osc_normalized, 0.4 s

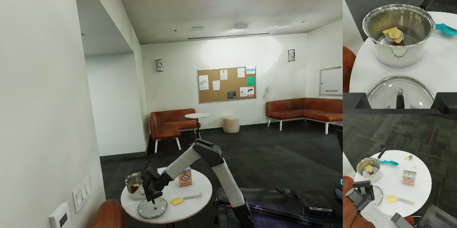R 473 -114 58, 54 -62 -58, -75 -66 1, 34. Camera 138 696 646, 21 -97 -14, -98 -20 -9

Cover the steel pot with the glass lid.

[-0.004, 0.001, -0.012, 0.005, 0.014, 0.006, 0.14]
